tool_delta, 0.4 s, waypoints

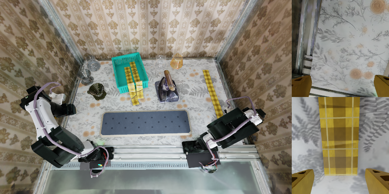R 468 824 260, -1 98 20, 100 1 1, 60. L -464 695 297, -4 98 19, 97 -1 24, 70. Camera 852, -2 87 50, 100 3 0

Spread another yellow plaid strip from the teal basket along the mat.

R521444454501508498501 L500500500500500500501
